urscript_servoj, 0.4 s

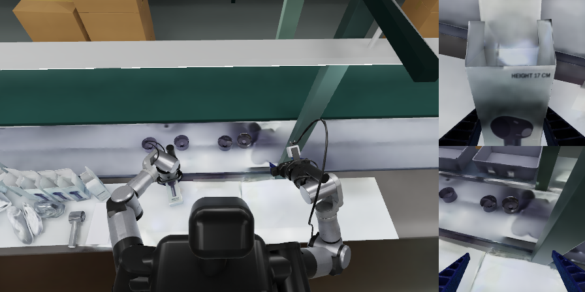R joints -18 -46 -27 -132 -59 90 -81, 439 -313 345, 78 23 -59, 26 -96 -2, 103. L joints -67 38 -60 -55 68 73 43, 484 206 51, 11 3 -99, 25 -97 0, 65. Camera -100 -6 1321, 54 -3 -84, -4 -100 2
servoj([-0.3137, -0.8049, -0.4717, -2.2953, -1.0379, 1.5785, -1.4148]) # right
rq_move(0) # right
servoj([-1.1712, 0.6609, -1.0511, -0.9592, 1.1921, 1.2721, 0.7544]) # left
rq_move(95) # left

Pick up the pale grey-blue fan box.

servoj([-1.1873, 0.7073, -1.0374, -1.0398, 1.2036, 1.3223, 0.7216]) # left
rq_move(106) # left
